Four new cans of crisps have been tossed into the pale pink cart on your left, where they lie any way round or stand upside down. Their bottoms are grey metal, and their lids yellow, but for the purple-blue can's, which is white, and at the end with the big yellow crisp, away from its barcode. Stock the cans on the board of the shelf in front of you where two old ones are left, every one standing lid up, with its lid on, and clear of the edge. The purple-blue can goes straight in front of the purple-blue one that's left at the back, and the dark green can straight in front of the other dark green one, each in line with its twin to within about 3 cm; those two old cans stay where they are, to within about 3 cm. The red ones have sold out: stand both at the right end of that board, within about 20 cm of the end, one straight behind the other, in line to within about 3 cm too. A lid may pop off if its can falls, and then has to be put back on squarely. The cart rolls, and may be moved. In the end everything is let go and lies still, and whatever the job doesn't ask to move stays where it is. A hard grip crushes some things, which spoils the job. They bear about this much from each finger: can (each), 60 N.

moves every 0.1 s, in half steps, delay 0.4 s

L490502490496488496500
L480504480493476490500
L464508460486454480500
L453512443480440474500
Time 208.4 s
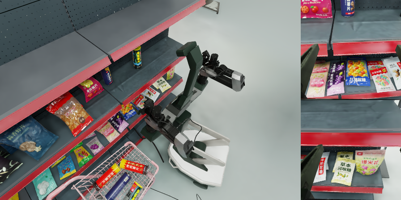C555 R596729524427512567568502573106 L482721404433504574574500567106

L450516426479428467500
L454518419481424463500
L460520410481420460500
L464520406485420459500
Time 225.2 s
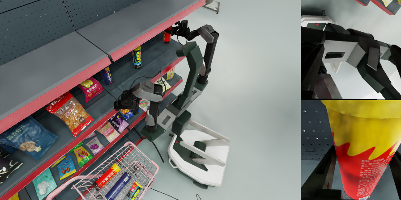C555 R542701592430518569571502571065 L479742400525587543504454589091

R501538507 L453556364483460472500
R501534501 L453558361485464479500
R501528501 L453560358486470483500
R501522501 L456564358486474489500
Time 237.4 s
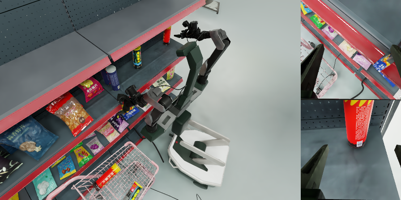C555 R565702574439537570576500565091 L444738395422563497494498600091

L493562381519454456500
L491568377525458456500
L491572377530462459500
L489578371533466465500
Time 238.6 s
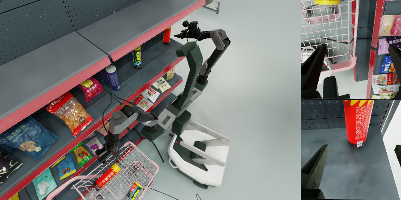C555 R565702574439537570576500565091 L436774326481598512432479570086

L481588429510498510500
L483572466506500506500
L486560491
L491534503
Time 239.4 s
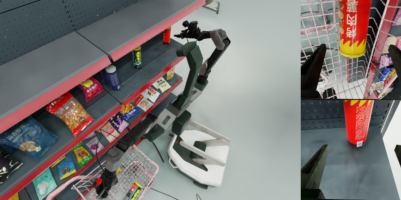C555 R565702574439537570576500565091 L430801301474593526432463564086

L496498499
hold
hold
hold
hold
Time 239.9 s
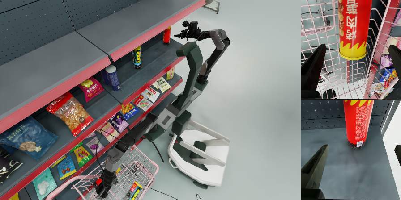C555 R565702574439537570576500565091 L430801300473593525432463564086

hold
L496522504
L490542510
L484574521
L481600532
L485596534
L488580531
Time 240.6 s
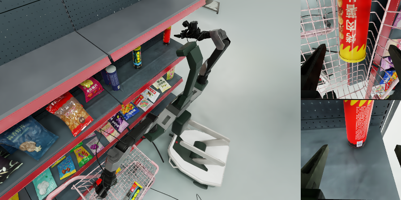C555 R565702574439537570576500565091 L428803300472593523433464565086

L493556518
L491542511
L494524506501500501460
L500510503501500501460
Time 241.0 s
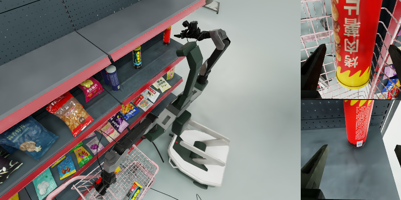C555 R565702574439537570576500565091 L424819305473593525432463564086

L503504500500500500460
L503504500500500500460
L501504499500500500460
L501502499500498500460
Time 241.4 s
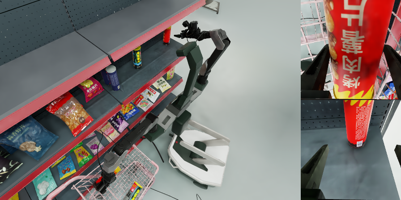C555 R565702574439537570576500565091 L423824306472593525433463564066

hold
hold
hold
hold
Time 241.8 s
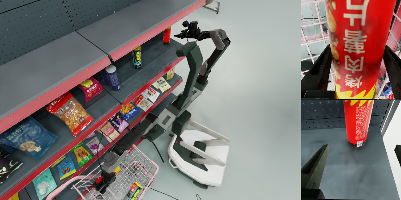C555 R565702574439537570576500565091 L423824306472593525433463564065

L501482501
L501462501
L507436501500500497490
L506412494
L530394502497494489490
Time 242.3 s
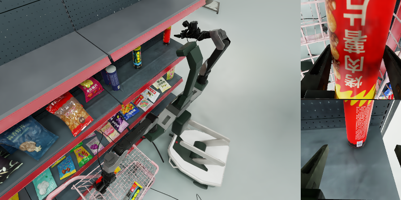C555 R565702574439537570576500565091 L423824307472593525433463564065

L559388515499488476490
L579384546505482468490
L580382567506478466490
L571384590509482469490
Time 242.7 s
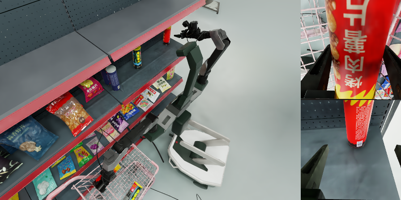C555 R565702574439537570576500565091 L426812308476594525430465563065

L563390604509486472490
L554396615507490476490
L554398618506492477490
L554400621503496480490
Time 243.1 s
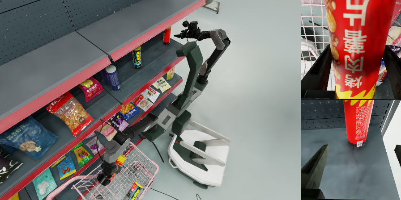C555 R565702574439537570576500565091 L442792320495596528415481549065

L554402621502500482490
L554404624502504487490
L552406622500508492490
L554408624500514497490
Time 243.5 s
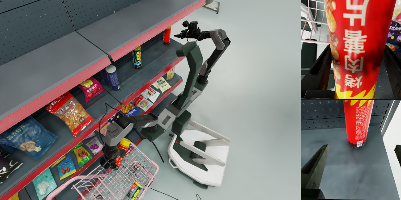C555 R565702574439537570576500565091 L453774343508594534409494541065

L552410622500520503490
R494500489503494500500 L555414619501530510490
R490502479506488500500 L557416618504538516490
R483504457511478500500 L557422612510546521490
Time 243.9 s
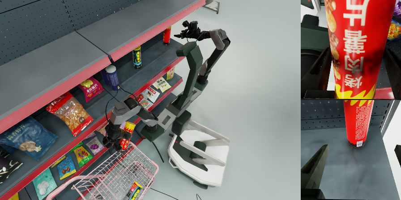C555 R565702574439537570576500565091 L462757367517592534410501544065

R481508443513472502500 L557426607514554526490
R475510426518464504500 L558430600517558526490
R473510415523458503500 L558432594521562527490
R471514405525454503500 L560436590527564524490
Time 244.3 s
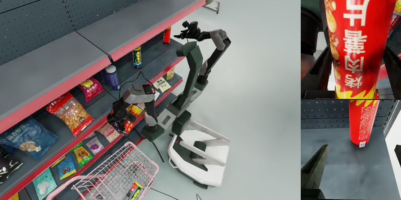C555 R563702571434534567570498571091 L473742390518592534423492563065

R471512405527454505500 L561438588529564519490
R473514404525454506500 L565440593531560512490
R476514404527454507500 L568440598534558506490
R478514404527454507505 L571444607531552495490
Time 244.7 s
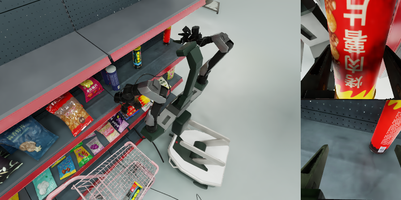C555 R557703555416523549547486587091 L483730410518590540456471585065

R478516404527456507505 L575446614527544485490
R478514404525456509505 L576452621522536473490
R480516402525454509500 L578454625517530466490
R480516402524454510500 L576458627512524463490
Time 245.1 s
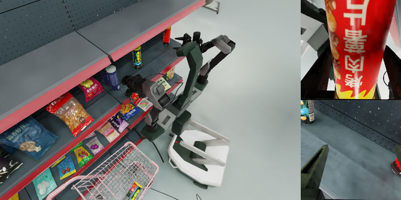C555 R552704536403511523519470593092 L496718429533581550489451587065

R480518402523454509500 L578458628509520463490
R477518408520458509500 L574460621509518466490
R477514413518460510500 L571462615509518466490
R474512428513468507500 L558470594507516473490
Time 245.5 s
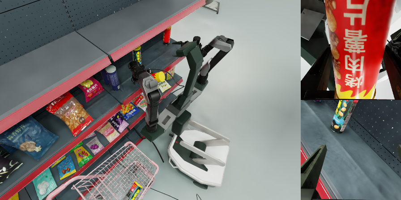C555 R548705517400500493493451587097 L511709453559564550492443582065

R470510443510478504500 L547476577506512480490
R469506463506488503500 L533480554504508484490
R471500478 L528480540507508487490
R482498490 L515486519506504494490
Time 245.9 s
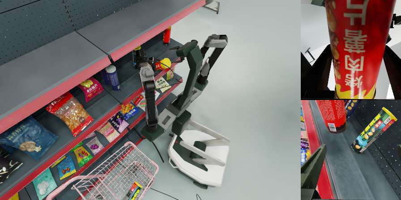C555 R543707500406496466475440576097 L524702475577546545487442580065

R493498496 L507490504
L503490497
L501490499
L503490497
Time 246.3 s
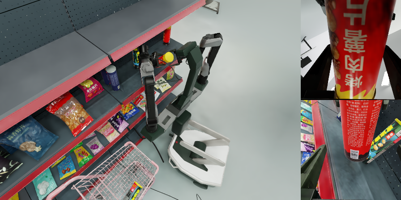C555 R538708495408496461472438573097 L529700484582538543486442580065

L503490497
L501494499
hold
hold
hold
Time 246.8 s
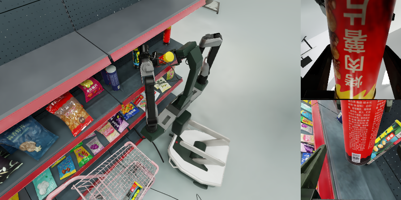C555 R538708495408496461472438573097 L530699484582538543486441579065

R484500496
R469498491
R451498481
R439496475
R444498474
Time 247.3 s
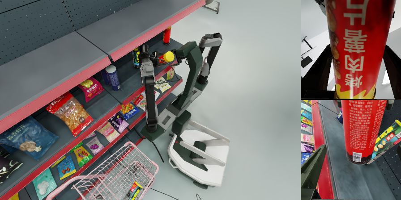C555 R537708495408496462472437573097 L530699484582538543486441579065

R452498477
R465498484
R472500486
R485500493500500500460
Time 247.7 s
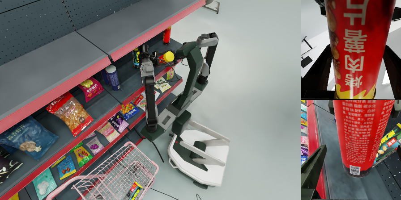C555 R526707491408496462473437573097 L530699484582537543486440579065

R496500496500500500460
R500500500500500500460
R501500501500500500460
R501500501500500500460
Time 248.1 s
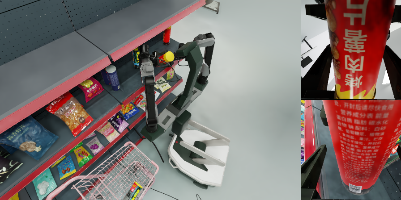C555 R521707489408496461472437573084 L530699484582537543486440579065

R500500500500500500460
hold
hold
hold
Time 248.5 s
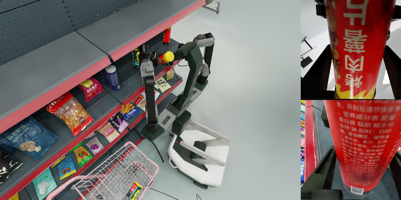C555 R521707488408496461472437573065 L530699484582537543486440579065

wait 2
L500500500500502500528
L500500500499502499528
L499500501499500499522
R501496501 L497504500
R501496501
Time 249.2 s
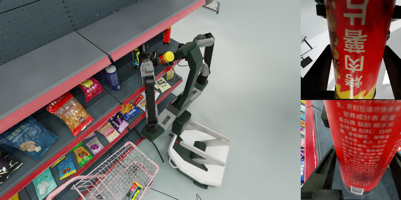C555 R521707488408496461472437573065 L530699484582537543486440579069

R501496501
R500496500
R514496506 L486494491
R528498512 L472486486
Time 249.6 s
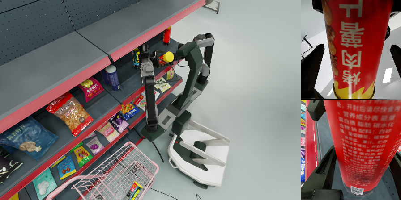C555 R521708488408497461472438573065 L530698484583537542486441579091

R539498534497508497490 L448476475
R542502554492516494490 L434468470
R544502583486528491490 L427476462492494494500
R543506601480536488490 L430486457483490489500
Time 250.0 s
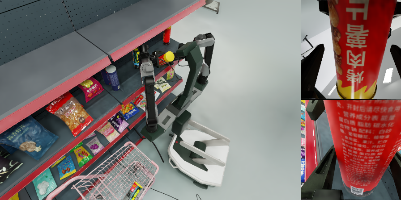C555 R523707489408496461472437573065 L528698482583537542487441579091

R541504614477544488490 L434518436461478483500
R538504616477546491490 L436540417441468480500
R538504616476548493490 L443556402432460482500
R537508618476548493490 L449558399434458489500
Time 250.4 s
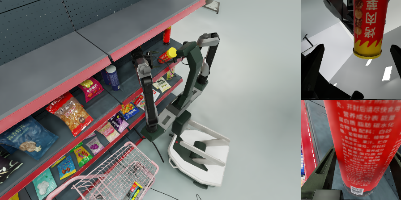C555 R531708504403499477481446582065 L515693474583536541484444581091

R537506615476548495490 L459560395436456492500
R535504616475548497490 L462562395436454492500
R537502615475548500490 L463564394441452494500
R540502618476548501490 L462564395441448494500
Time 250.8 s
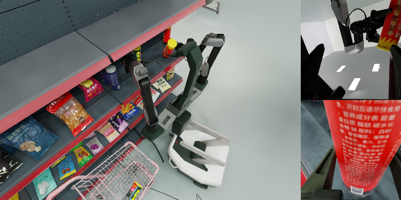C555 R539709526401504509507461592065 L504704457577546544458486589091

R541506616477546503490 L464564398442444492500
R543510618479548504490 L466562399445442492500
R541514614477546505490 L466562402448440495500
R540518609479544507490 L467562403449438494500
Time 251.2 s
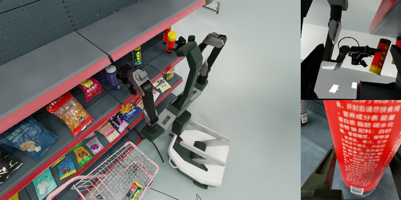C555 R546710549409510540537477590065 L495717436565563543430525567091

R536520594484536507490 L469560405452436494500
R529524578486530506490 L469558405453432492500
R519528557490522504490 L470556406456430495495
R512532541496516504490 L470556406458430494495
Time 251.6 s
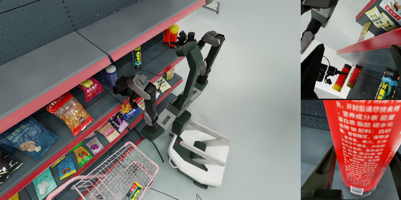C555 R555713571426515565565493575065 L488730417550577539414546519091

R505534523497508503490 L473556404459430495495
R501538510 L474556402462430495500
R500530503 L477558397463430497500
R499526501 L480560391462430498500
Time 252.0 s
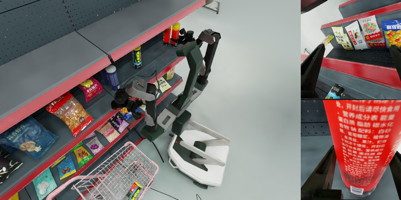C555 R559717583437517576577499564065 L481742397536588532420547462087

R499520501 L486560388463430500494
R501518501 L490560387465434501494
R501510501 L493562384466434502495
R500504500 L494562383466436505500
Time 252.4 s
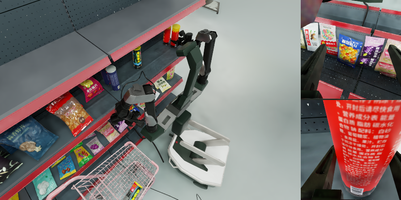C555 R559723584438518576577500563065 L476753376523595520450530418085

R501504501 L498562381469438508500
R500504500 L501560381469438511500
R500504500 L503562380470440512500
L503562380470444512500
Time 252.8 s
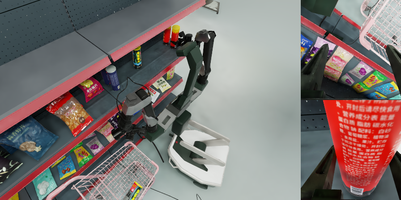C555 R559725584438518576577500563065 L473765353514599503493504400078

L504564378470446515500
L503564380472448519500
L506568380471452522500
L506570380471456522500
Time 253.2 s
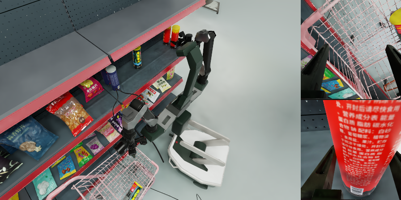C555 R559725584438518576577500563065 L472776328506599484535483408077

L507572395477464520500
L505572411481472515500
L505564442491484508500
L503556466497494503500
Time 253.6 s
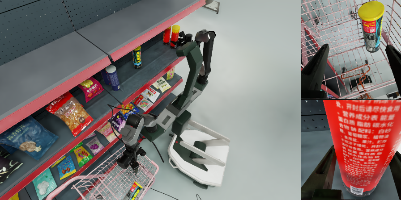C555 R559725584438517576577500563065 L471787303498593464567474430077

L503532486
L500512494
hold
L499498496
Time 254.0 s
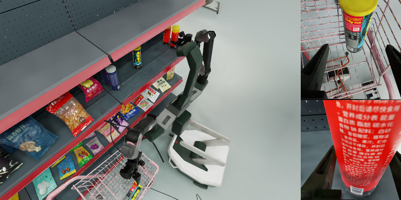C555 R559725584438517576578500563065 L472799290497590456577474441077

L499498496
hold
hold
hold
R500506500 L500520486
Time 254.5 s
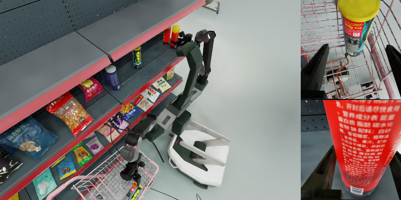C555 R559725584438517576578500563065 L472800290497590456577474442077

R501510501 L499538473496498501500
R500510500499498499527 L500570460
R500510500499498499527 L502594453499500501500
R514494483499500499523 L503590458
R527482465499500499506 L502578470
R544468445 L500558480
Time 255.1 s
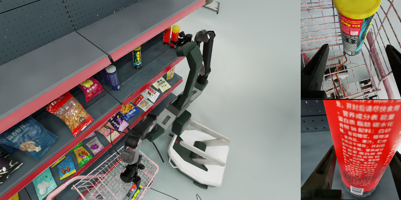C555 R559725584438516577578500563068 L471806284496588453578473443077

R554468433 L499542484
R549472441496500496500 L501526493501500499460
R536470454494498494500 L501512499501500499460
R530462462492498491500 L501504504501500499460
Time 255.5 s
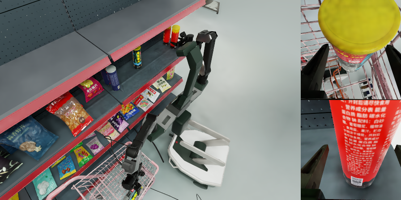C555 R563722579438517577578500563091 L471820276495588452578473443077

R529454466489500489500 L503504506501500499460
R524452471490500490500 L501504504501500499460
R520454475490500490500 L501504504
R516468482492500491500 L501504504
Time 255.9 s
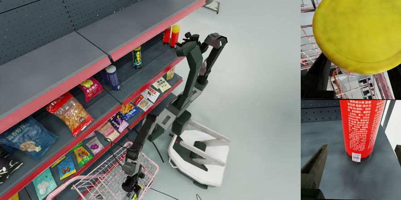C555 R572718569439525575578501563091 L470822275495587452578473444065

R510474487494498494500 L503504503
R506486494 L503504503
R503494497 L503504503
L501504504
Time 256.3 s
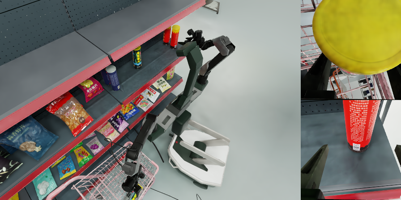C555 R576711563441536572578501563091 L470822275495587452578473444065

hold
L503502503
L501502501
hold
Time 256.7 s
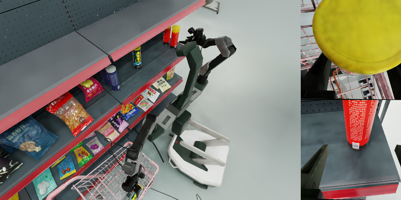C555 R577710563441537572578501563091 L470822275495587452578473444065

hold
hold
hold
hold
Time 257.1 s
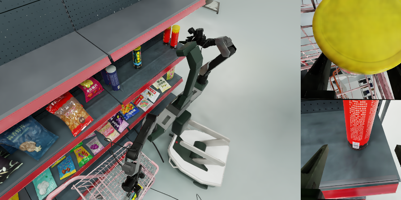C555 R577710562441537572577500563091 L470822275496587452578473444065

hold
L500482503
L500460503
L499430507503502500490
L493404501
L486378522500512500490
L480366548506524497490
L479366582513532496490
L478370595513536496490
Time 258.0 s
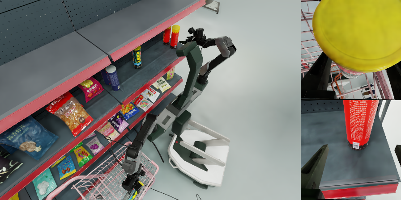C555 R577710562441537572577500563091 L473817281499591459577475442065

L480372603511540497490
L480378606508542500490
L482382607504546501490
L482386607503550503490
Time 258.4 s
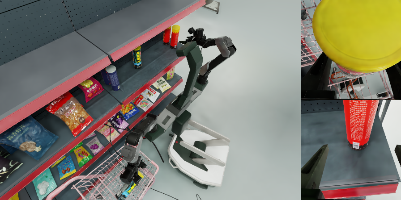C555 R577710562441537572577500563091 L472796297498596471562479425065

L482392610500558503490
L483398609497564503490
L483412606497572503490
L485422602496578501490
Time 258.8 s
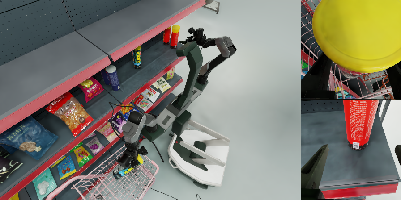C555 R577710562441537572577500563091 L471777322495599484534486407065

L486434595494582500490
L486440589494586500490
L486446583496588501490
L486450580497588503490
